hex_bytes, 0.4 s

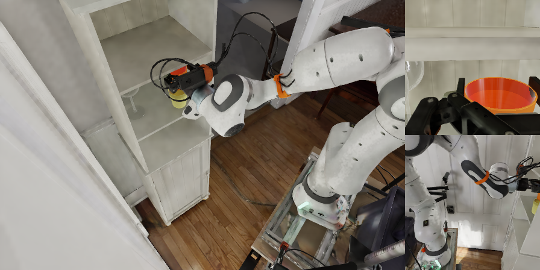R -99 580 723, -57 -1 82, 82 -1 57, 77. Camera 1385, 0 81 59, 100 0 0

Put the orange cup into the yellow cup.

6247FB821800800800952
